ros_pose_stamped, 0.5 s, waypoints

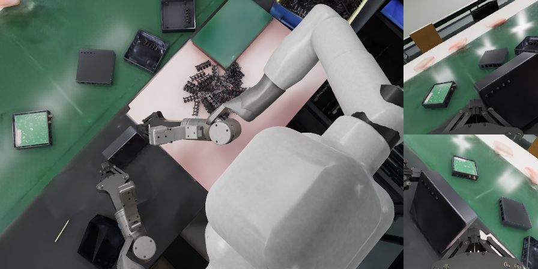R 389 44 101, 74 54 -40, 67 -65 36, 0. L 388 182 101, 93 -34 -14, -37 -86 -34, 0. Camera 132 68 1154, 11 -12 -99, -73 -68 0
right_pose: {position: {x: 0.3890, y: 0.0442, z: 0.1012}, orientation: {x: -0.726, y: -0.413, z: -0.547, w: 0.060}}
right_gripper: {position: 0.0000}
left_pose: {position: {x: 0.3877, y: 0.1818, z: 0.1006}, orientation: {x: -0.708, y: 0.262, z: -0.655, w: 0.000}}
left_gripper: {position: 0.0000}

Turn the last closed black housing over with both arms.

right_pose: {position: {x: 0.3816, y: 0.0401, z: 0.0863}, orientation: {x: -0.686, y: -0.433, z: -0.582, w: 0.057}}
left_pose: {position: {x: 0.3766, y: 0.1781, z: 0.0814}, orientation: {x: -0.679, y: 0.250, z: -0.690, w: 0.012}}
